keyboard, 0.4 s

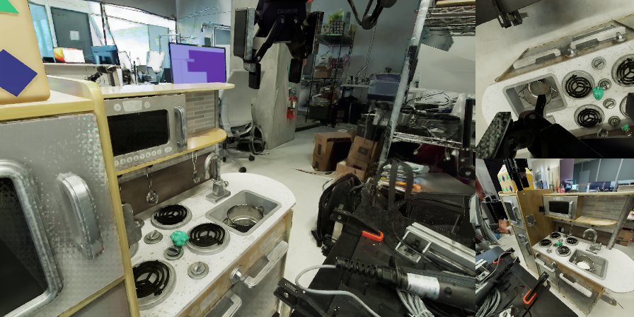R 62 25 399, 3 99 14, -83 10 -54, 78. Camera 549, 1 36 93, 100 -3 0

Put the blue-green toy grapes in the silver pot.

> a42 f80 w25 i2 e1 j2 x5
